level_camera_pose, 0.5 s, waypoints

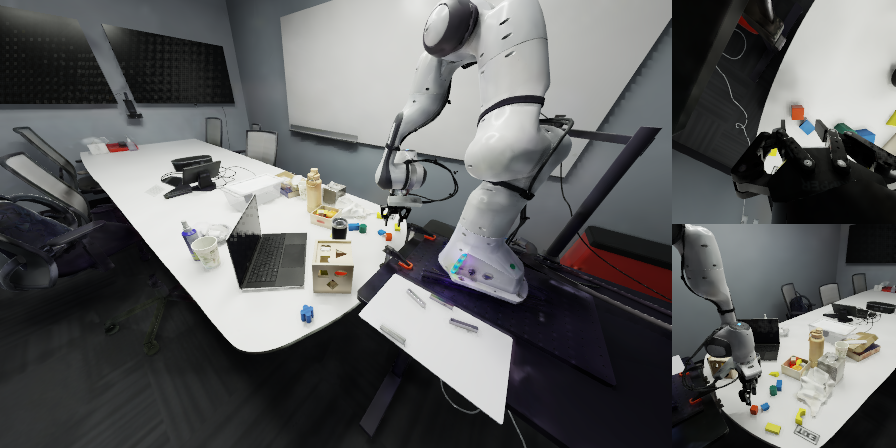R 287 516 817, 1 100 -1, -100 1 7, 56. Camera 610, 1 54 84, 100 -3 0
R572629454501600499400501507056

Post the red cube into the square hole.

R571645454500600499400500506057
